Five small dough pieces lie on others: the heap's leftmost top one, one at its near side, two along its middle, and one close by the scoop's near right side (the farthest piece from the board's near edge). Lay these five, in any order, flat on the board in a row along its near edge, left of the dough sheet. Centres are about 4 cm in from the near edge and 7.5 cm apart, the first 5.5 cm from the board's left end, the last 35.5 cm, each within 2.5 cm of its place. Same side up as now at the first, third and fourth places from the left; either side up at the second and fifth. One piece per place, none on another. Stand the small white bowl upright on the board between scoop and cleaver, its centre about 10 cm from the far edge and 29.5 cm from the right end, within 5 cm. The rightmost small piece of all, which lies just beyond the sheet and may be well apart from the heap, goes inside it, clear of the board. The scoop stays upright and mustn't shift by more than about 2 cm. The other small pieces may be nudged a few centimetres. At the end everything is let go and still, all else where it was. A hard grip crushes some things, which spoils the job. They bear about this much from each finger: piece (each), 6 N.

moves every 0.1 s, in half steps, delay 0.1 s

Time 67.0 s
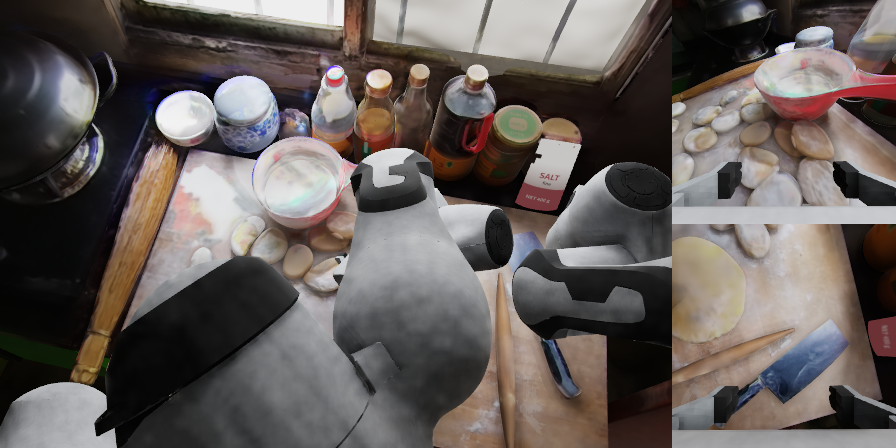C563 R585695325503600501542498591078e579560246 L511703348440573532559513580078e495581257

R519506519497488507500 L504552554506486510500
R503510517497492507500 L492542533500490504500
R492512514497496507500 L495528515499494503500
R491514512497496507500 L506518506
R491514512497496507500 L511514503
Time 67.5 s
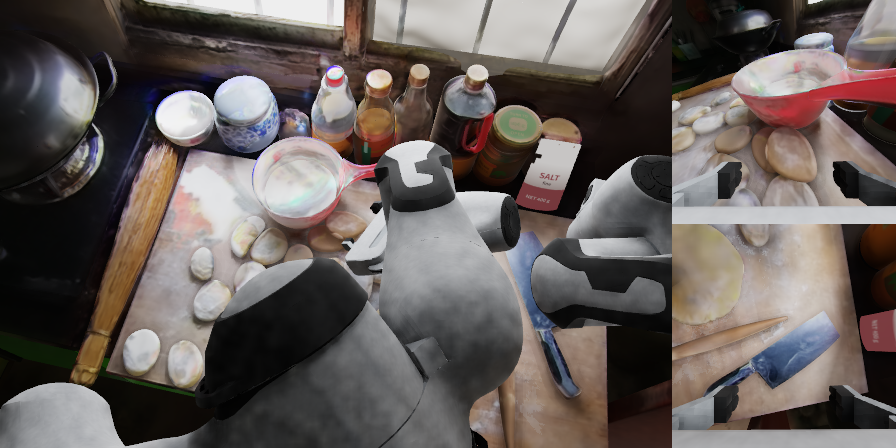C563 R589694326503600501538498592078e581560246 L509709355435569532554513583078e502592261

R491514512497496507500 L513514502
R492514514497498507500 L510514501
R493512511497498507500 L510514501
R496510509 L508514502
R499504505 L505512504
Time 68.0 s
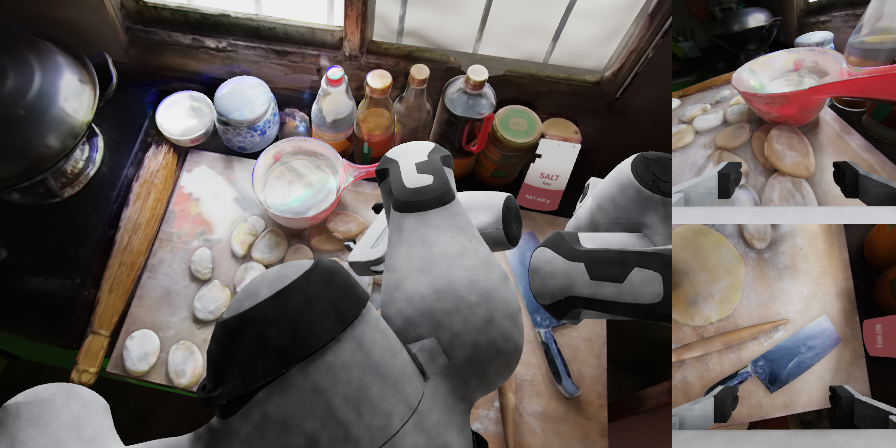C563 R588696327500600499537500593078e582561247 L511709354435570531553512584078e503592261

L502508503
L499504503
R501494497
R500496496 L500496500
R500496496 L500494500
